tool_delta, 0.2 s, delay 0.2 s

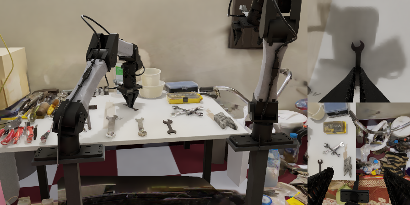R 365 146 1178, -8 90 43, 99 3 12, 94. L -108 443 1291, 0 100 0, 79 0 61, 9. Camera 456, 0 32 95, 100 0 0

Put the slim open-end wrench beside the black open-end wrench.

R500500500500500500501 L498498469496503501493
